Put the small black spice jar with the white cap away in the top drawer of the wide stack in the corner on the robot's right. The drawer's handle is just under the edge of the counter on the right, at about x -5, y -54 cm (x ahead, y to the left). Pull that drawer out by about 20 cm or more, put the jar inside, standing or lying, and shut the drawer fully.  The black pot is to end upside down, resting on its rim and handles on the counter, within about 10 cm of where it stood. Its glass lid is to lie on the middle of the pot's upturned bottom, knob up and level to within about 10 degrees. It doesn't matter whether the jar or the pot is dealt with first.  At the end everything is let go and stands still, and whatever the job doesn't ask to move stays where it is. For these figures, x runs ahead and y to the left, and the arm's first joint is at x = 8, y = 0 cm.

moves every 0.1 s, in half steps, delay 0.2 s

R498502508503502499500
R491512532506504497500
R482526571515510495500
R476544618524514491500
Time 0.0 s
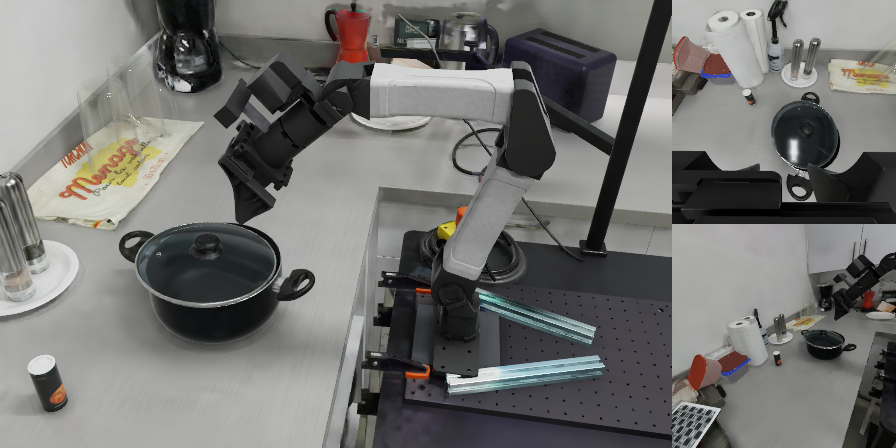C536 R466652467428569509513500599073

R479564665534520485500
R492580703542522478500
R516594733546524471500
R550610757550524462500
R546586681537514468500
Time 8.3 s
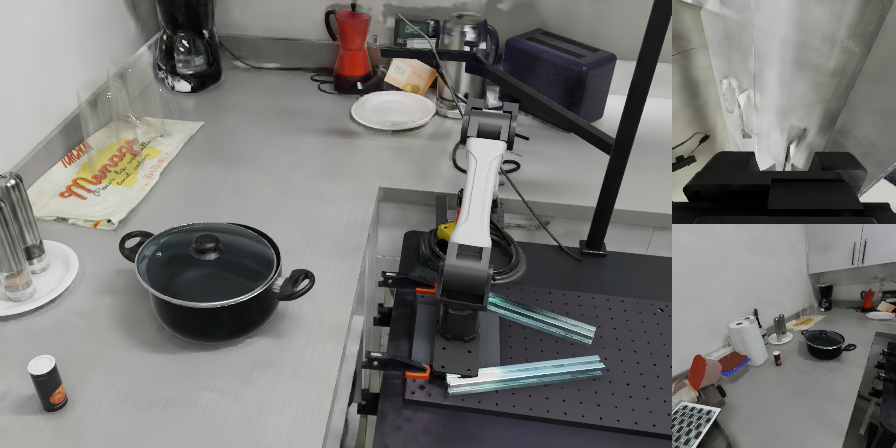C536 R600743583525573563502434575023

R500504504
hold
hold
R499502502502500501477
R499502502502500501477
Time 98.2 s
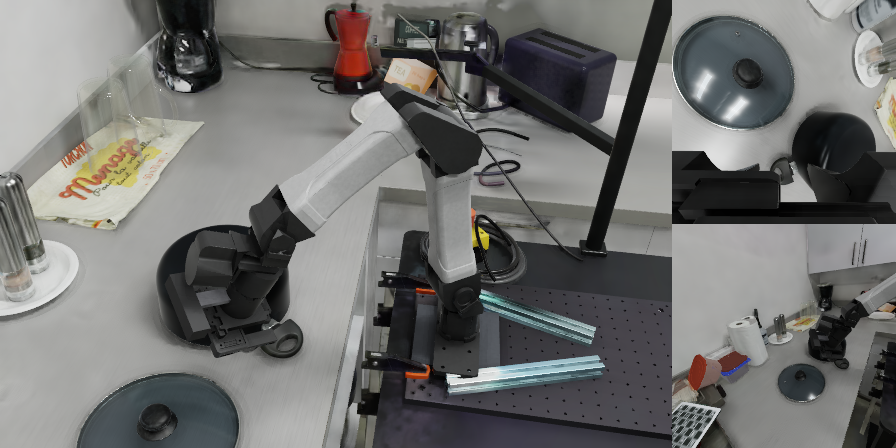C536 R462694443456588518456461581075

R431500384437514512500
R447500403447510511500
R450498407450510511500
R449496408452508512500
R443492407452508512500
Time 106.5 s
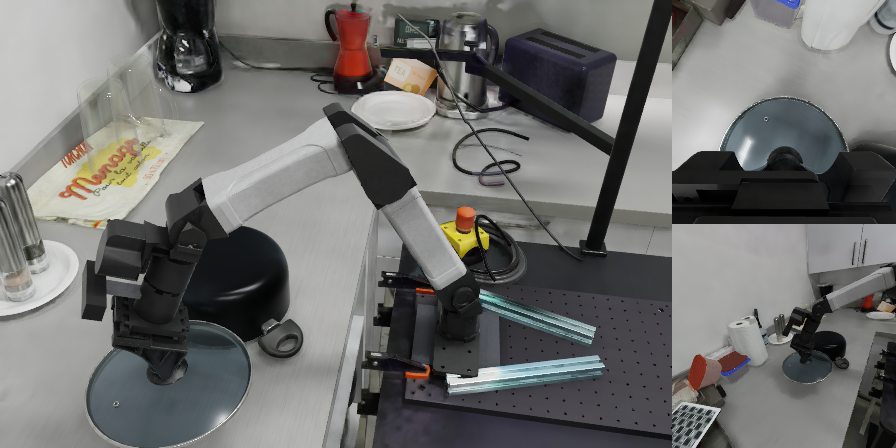C536 R438690423459590489473500596044

R498398564494518522490
R506418575495520520490
R512430579496522519490
R517442579497522517490
R513444577497522517490
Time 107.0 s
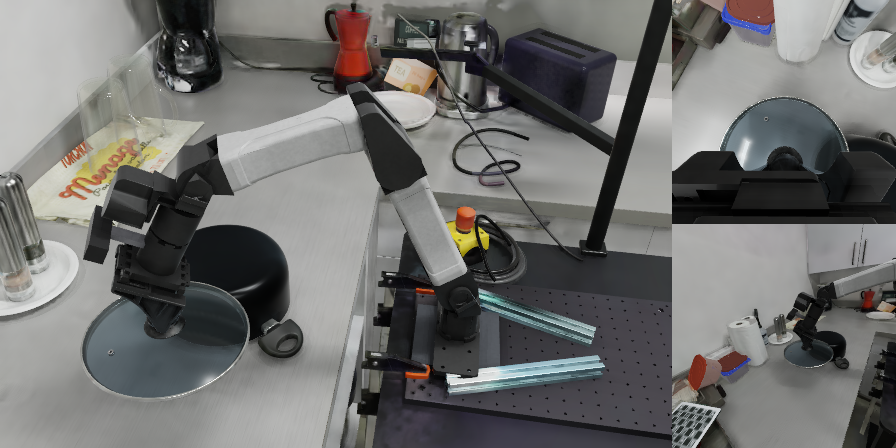C536 R438679435454588493483500599044

R512444576499522518490
R509440577500522521490
R508440578500522521490
R506440577499522522490
R505442579500522523490
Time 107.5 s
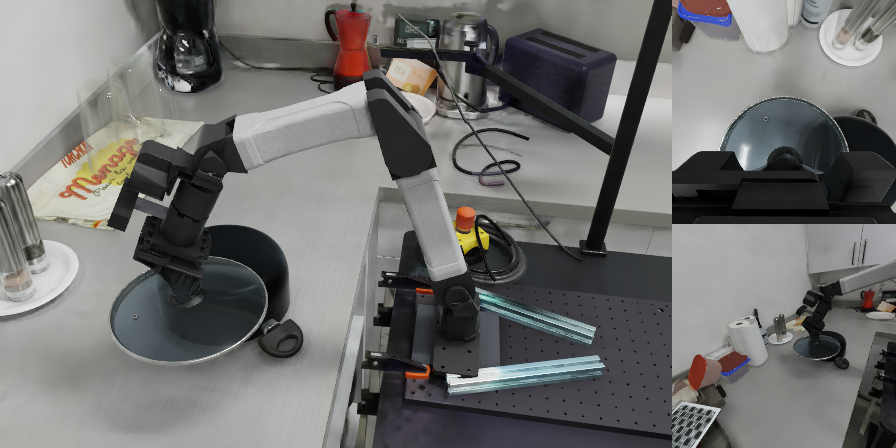C536 R443679452455590499498500600044

R505444579501522522490
R505446576501520522490
R502448577502520520490
R506454577501520519490
R506460577502520517490
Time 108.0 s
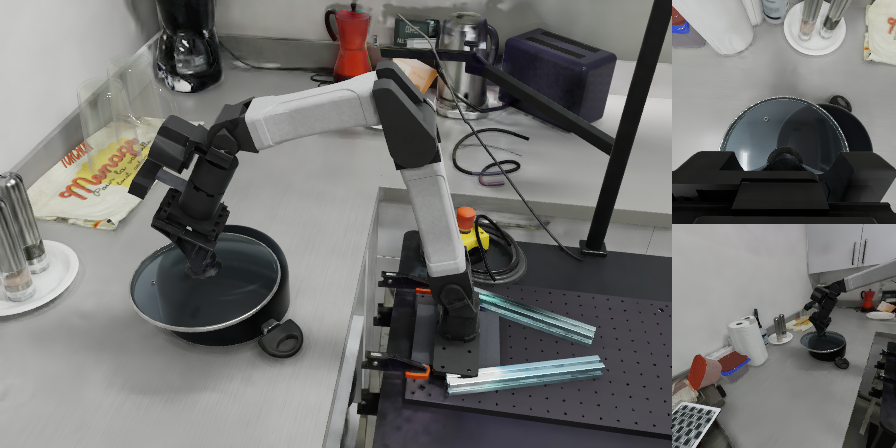C536 R447679469456589506513500599044

R506464570502518517490
R505466560503516515490
R498466547503512515490
R493464528503506515490
R491466525503506515490
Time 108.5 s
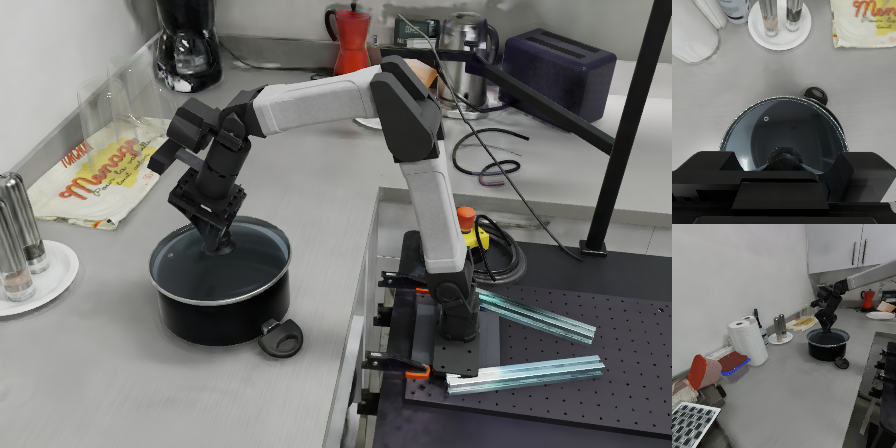C536 R451680484458590512528500596044

R490468522503504515490
R489470524503504515490
R490470526504506514490
R488472525504504514490
R487472523504504514490
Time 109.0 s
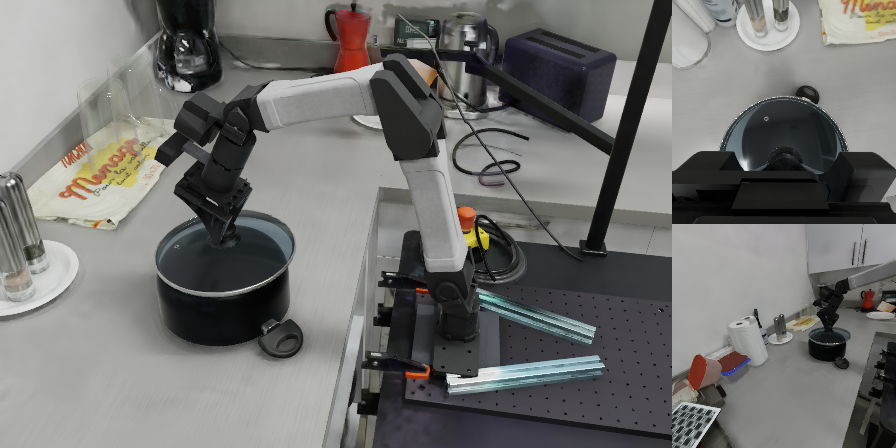C536 R452680488458590514532501595044

R487474523504504514490
R485474522504504514490
R484474516504502514490
R481474510504500514490
R480472507504500514490
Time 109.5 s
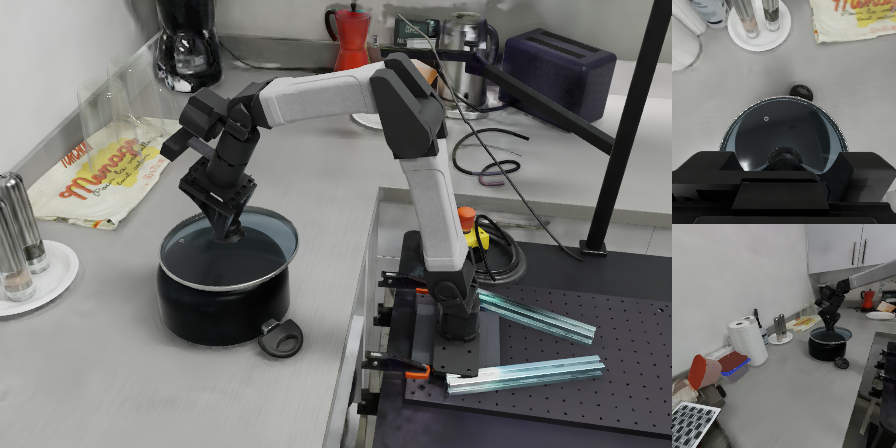C536 R453680492459590515536501593044

R478472506504500514490
R478472506504500514490
R481472505504500514490
R483472506505500512490
R486474504504500509490
R492476502502500508490
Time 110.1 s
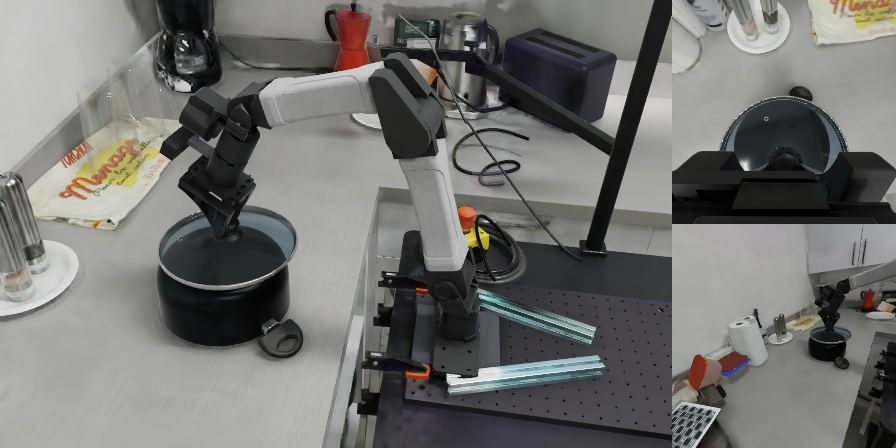C536 R452680493458589515536501593044

R495480501501500505490
R498484499
R503486499
R503490499
R503494499
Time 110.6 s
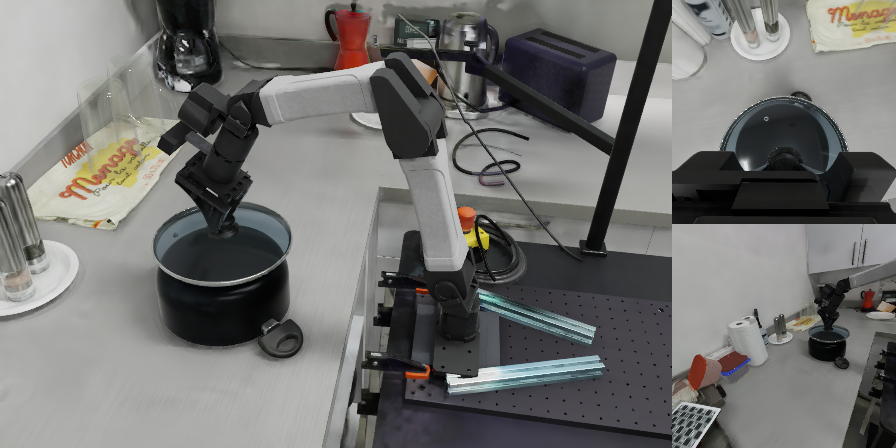C536 R451678493455588516536501593044

hold
R504504498
R505506499
R505506499
R505506499
R505506499
R503504499
R503504499
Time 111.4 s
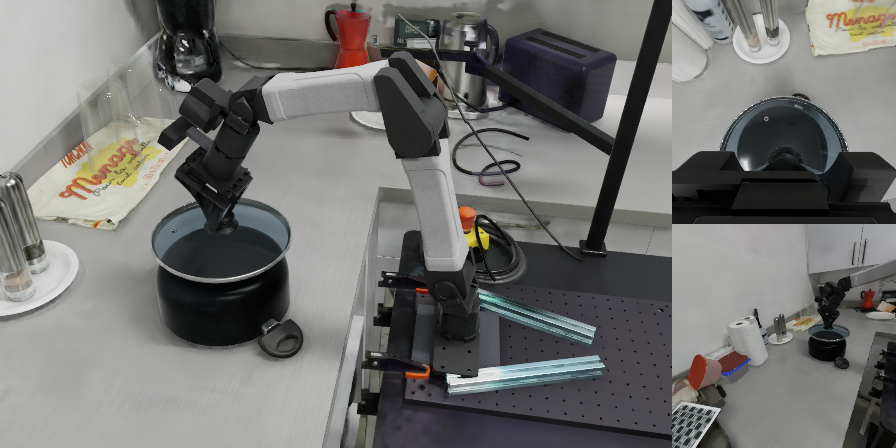C536 R450676493454587516536501593044

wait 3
R492516502501500503490
R485528505501500505490
R486540504
R487550502501498503490
R492550502
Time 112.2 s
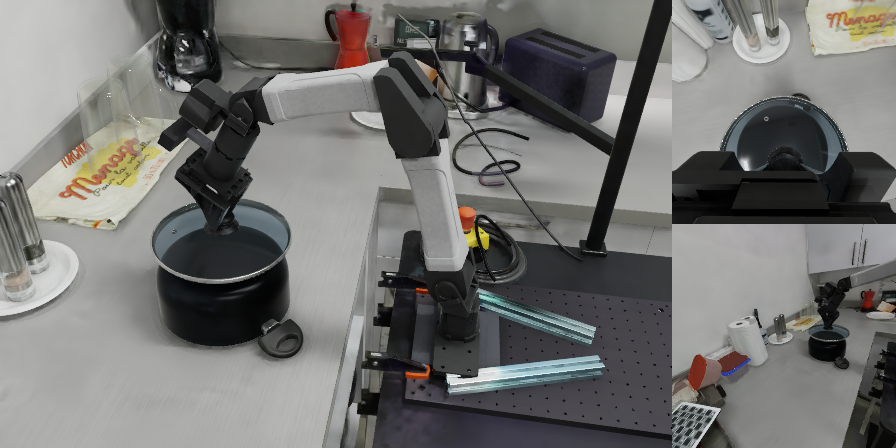C536 R450677493453587516536501593044

R492546502
R492548502501500498490
R497550501
R497544501500500496532
R497540501500500496532
